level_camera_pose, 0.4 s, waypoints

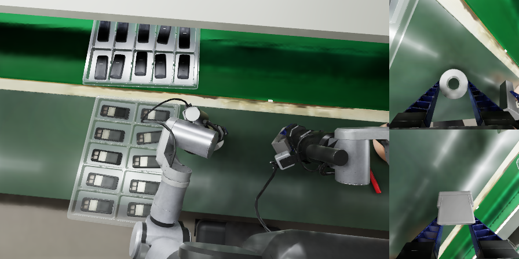R 309 786 180, -19 94 28, -51 -34 79, 50. L 64 805 184, 26 94 23, 85 -33 41, 63. Camera 876, 0 96 27, 100 0 0
R577697295481594528449466579050 L516701296526594523585467541063

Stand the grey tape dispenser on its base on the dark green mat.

R574696297495594533427474563009 L517700300528595512570471565022
